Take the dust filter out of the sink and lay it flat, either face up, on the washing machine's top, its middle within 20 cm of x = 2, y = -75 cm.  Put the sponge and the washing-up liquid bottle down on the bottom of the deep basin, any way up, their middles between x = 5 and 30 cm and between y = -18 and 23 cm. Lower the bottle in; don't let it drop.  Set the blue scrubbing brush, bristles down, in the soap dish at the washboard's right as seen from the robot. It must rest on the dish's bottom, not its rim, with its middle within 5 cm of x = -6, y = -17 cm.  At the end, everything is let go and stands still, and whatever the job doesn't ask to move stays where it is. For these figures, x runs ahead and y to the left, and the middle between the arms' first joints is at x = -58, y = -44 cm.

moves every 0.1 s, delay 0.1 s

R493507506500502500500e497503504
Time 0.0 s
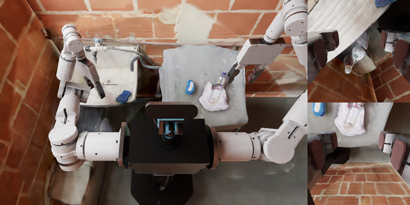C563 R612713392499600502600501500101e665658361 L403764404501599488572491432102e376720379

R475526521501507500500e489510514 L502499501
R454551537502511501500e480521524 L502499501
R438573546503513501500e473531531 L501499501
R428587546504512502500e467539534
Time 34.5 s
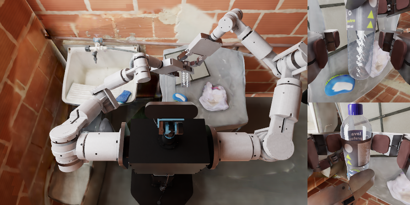C563 R548754451459591508591540506028e642670378 L548757435560573533580443480095e420729383

L500500500500500500487
L500500500500500500487
L500500500500500500487
L500500500500500500487
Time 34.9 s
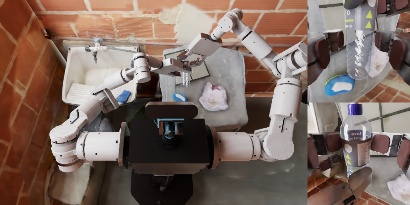C563 R548753451459591508591541506027e642670378 L548757435560573533580443480073e420729383

L500500500500500501487
L500500500500500500487
L499500500500500500487
L500501500500500500487
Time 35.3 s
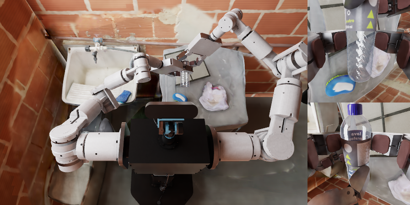C563 R547753450458591508591541506027e642670378 L548757435560573533580444480042e420729383

L500499500500500500487
L500500500500500500493
L500500500500500500493
L500500500500500500493
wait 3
R501500500501500499540
R501500500501500499540
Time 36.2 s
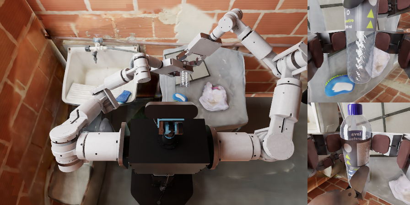C563 R547753450458591508591541506034e642670378 L548757435560573533580443480038e420729383

R502500501500500500540 L500500500500500501487
R501500500500500500538 L500500500500500501487
R500500500500500500526 L501499500500500500493
R500500500500500500507 L500500500500500500493
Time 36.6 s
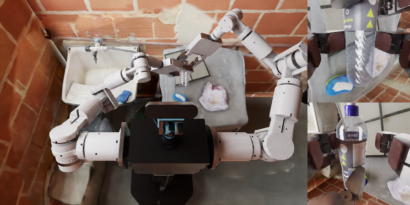C563 R548753451459591509591540506097e642669378 L548757435560573533580444480032e420728383

L499501500500500500493
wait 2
R505488500e500495498
R515466498e503485494
R516461497e503482493
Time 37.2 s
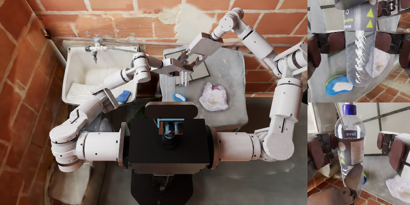C563 R550750450460591508592540506101e643668377 L548757435560573533580444480032e420728383

R508479499e502490496
R502495500
hold
hold
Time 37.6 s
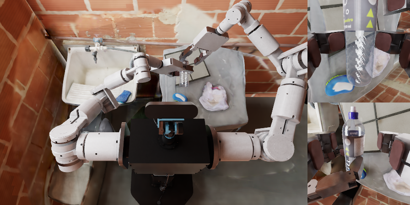C563 R553742450459591509591540506101e644664376 L548757435560573533580444480032e419728383

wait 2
L492503505499498501490e499499501
L468511517498494505490e493498501
L436521531496489510490e485497503
L406527538494484513490e478496503
L383527538493481515490e472495503
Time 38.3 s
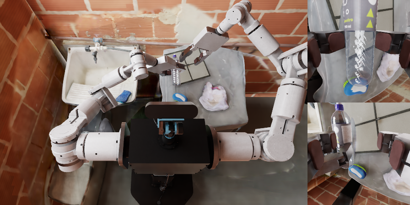C563 R553742450459591509591540506101e644664376 L529763444548580536587452492032e415728384

L368524531491479516490e469493503
L362518520490478516490e468492502
L364511507490479515490e469492501
L376505496490480513490e471492500
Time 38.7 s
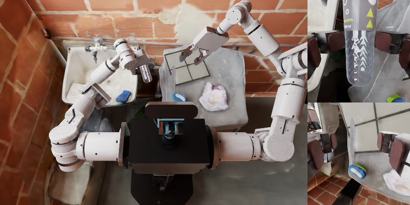C563 R553742450459591509591540506101e644664376 L473773454516593534594475524032e403725385

L396500488491483511490e476492499
L422497486493488508490e482493499
L455497491496492505490e489496499
L483499497498497502490e496498500
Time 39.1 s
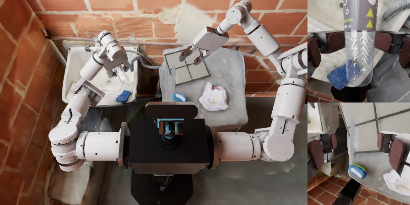C563 R553742450459591509591540506101e644664376 L434773449496597524588493546032e394723384

L496499500
L500500500
hold
hold
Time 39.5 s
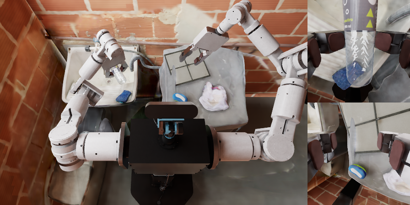C563 R553742450459591509591540506101e644664376 L431773449494597522588495548032e393722384

L501501503501499499490e500502499
L503503514501497497490e503503499
L503508528501494495490e507504500
L502513539502491493490e511506499
L497520547502489493490e513508498
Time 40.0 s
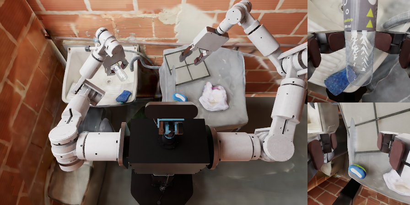C563 R553742450459591509591540506101e644664376 L432776460499597525583487555032e396723384

L491529551502489493490e516509498
L484539550501489495490e518510497
L477550544500489497490e520510497
L473559535499491499490e520510496
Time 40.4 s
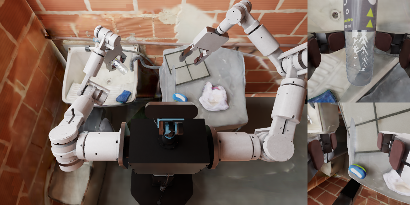C563 R553742450459591509591540506101e644664376 L427788480502596528573480565032e402727383

L473567522498494501490e520510496
L476571510496496502490e520509495
L480571500495498503490e519507496
L486564494496501503490e517507496
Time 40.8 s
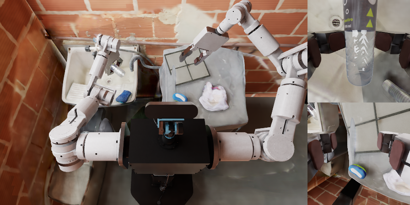C563 R553742450459591509591540506101e644664376 L415816488497597525568484571032e410731382

L492555489496502503490e514507495
L497543488496502502490e510504497
L500526492498502502490e506503498
L500510496e503503498
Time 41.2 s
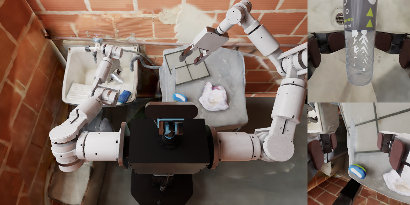C563 R553742450459591509591540506101e644664376 L411838484493598519571491570031e415733380

hold
hold
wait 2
L500507502e499495502
L500518504e498490505
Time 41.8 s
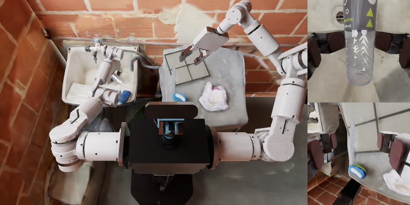C563 R553742450459591509591540506101e644664376 L412839485493598520571491570031e416733380

L498520503e498489505
L498511501e499493503
L499502500
hold
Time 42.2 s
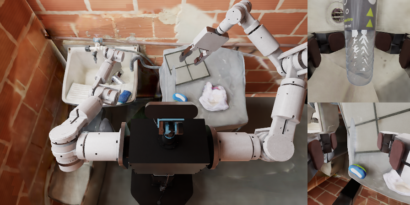C563 R553742450459591509591540506101e644664376 L412845485494598519571491569031e416731381

hold
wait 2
L500500500500500500540
L500499500500500500540
L500500499500500500540
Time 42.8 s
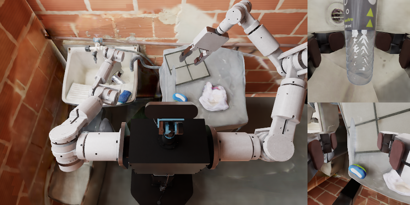C563 R553742450459591509591540506101e644664376 L412844485494598520571491569064e416731381

L500500500500500500537
L500500500500500500526
L500499500500500500507
hold
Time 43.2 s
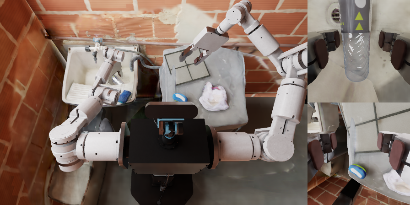C563 R553742450459591509591540506101e644664376 L412844485494598520571491569101e416731381

hold
hold
hold
L501495500e499499501
L502481498e500502499
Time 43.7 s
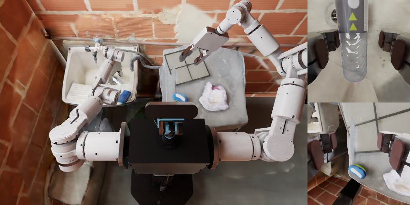C563 R553742450459591509591540506101e644664376 L412844485494598520571491569101e416731381

L502467496e500505498
L503460494e500506497
L502463492e500506497
L501475494e500504498
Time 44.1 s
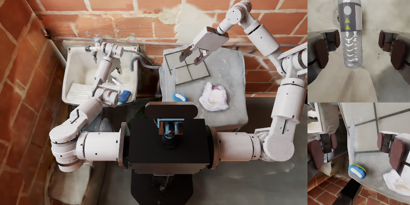C563 R553742450459591509591540506101e644664376 L413828482494598519571491570101e415734380

L501490498e500501500
hold
hold
hold
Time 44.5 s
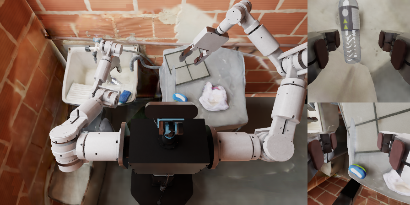C563 R553742450459591509591540506101e644664376 L413825482494598520571490570101e415734380

hold
L501496497499501499500e497498501
L506484490497504497500e492495503
L510469482496508495500e485491505
L514456476495512494500e480488507
L515450467494516494500e477484508
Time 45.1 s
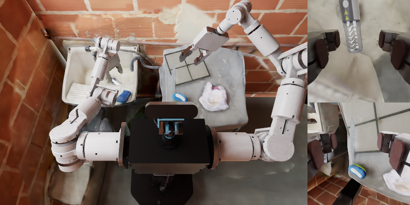C563 R553742450459591509591540506101e644664376 L418815473503599513578490562101e410731381

L513448462494519495500e476483507
L510453460494519496500e478484506
L504462466496516498500e482486504
L500477478498511499500e489492502
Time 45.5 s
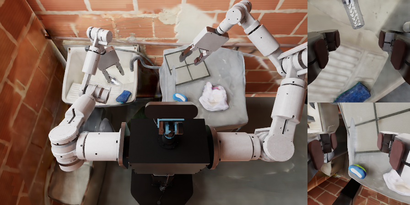C563 R553742450459591509591540506101e644664376 L423798459511599503590489542101e403726383

L499491493499504500500e496496501
L500498500
hold
hold
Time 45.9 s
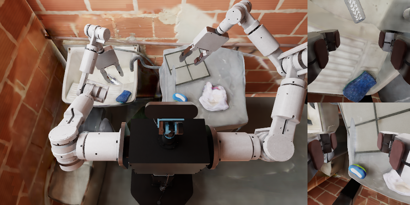C563 R553742450459591509591540506101e644664376 L422794455511599501592490537101e400724384

hold
L508498492499505499500e500501500
L527493470497517498500e502504499
L544489444495530497500e504508498
L547487425493540496500e506510497
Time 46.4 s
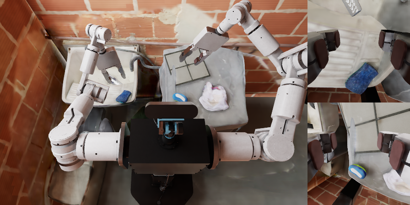C563 R553742450459591509591540506101e644664376 L432790443513599494598488514101e401726384

L536487419493543497500e506510497
L521489429494538498500e505508498
L508494454496525500500e504505499
L502498483499510500500e502502500
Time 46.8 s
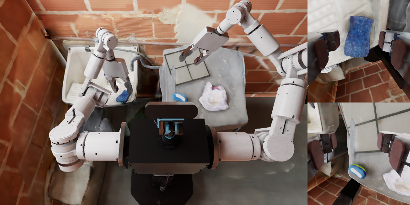C563 R553742450459591509591540506101e644664376 L442786416510597479593484467101e402729383

L501499497
hold
hold
hold
